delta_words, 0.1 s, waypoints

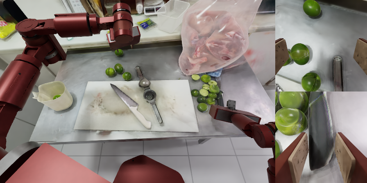R 343 586 260, 19 76 62, 95 0 -30, 28. L -109 452 573, -14 87 48, 96 0 28, 71. Base. Head 25 58. Camera 611, -7 84 54, 100 9 0

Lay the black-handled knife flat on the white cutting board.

R left 11 near 44 tipnear 1 cw 1 close 28 L away 1 tipaway 0 open 1 B500500500 E499499
